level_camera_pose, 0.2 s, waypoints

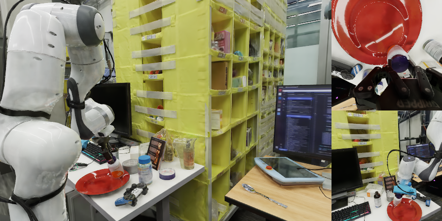R -298 378 924, 21 94 27, -31 -20 93, 46. Camera 489, -1 14 99, 100 4 0
R425595481521594527469480593046

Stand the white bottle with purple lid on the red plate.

R425595481521594527469480593006
